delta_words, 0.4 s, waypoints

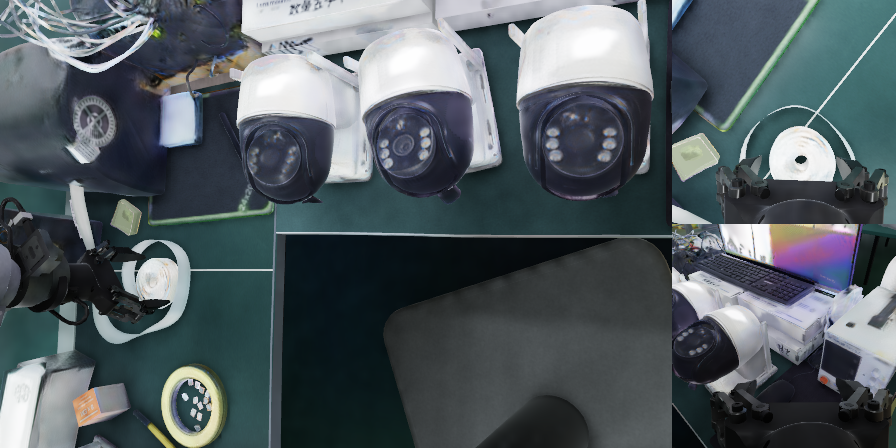R 125 504 129, -52 60 61, 76 1 65, 89. L -690 671 -18, 0 100 1, 62 0 -79, 86. Camera 693, -48 87 7, 87 49 0

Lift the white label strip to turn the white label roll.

L right 2 down 9 near 1 tipaway 0 open 1
